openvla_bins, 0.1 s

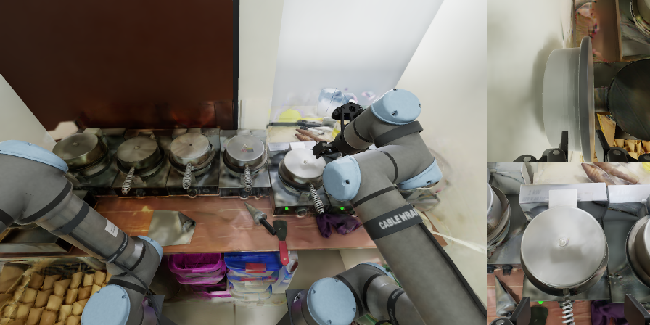R 290 -22 704, -4 28 96, 100 -1 5, 88. L -962 -23 565, -21 48 85, 98 14 17, 29. Camera 895, 2 -70 -71

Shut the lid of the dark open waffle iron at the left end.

128 128 128 128 128 128 255 128 131 134 128 128 128 83
